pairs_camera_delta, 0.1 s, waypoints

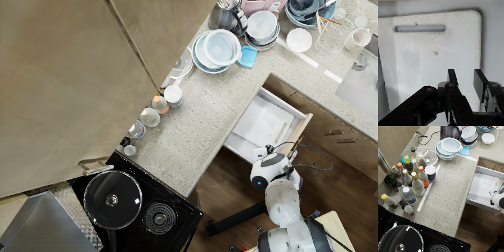R 404 123 1469, 32 -34 88, -46 76 46, 26. Camera 1436, 0 -8 -100

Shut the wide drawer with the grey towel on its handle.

position x=+10 y=+76 z=-56 rotation rx=+4.9 ry=+6.6 rz=+0.5 grip=-22
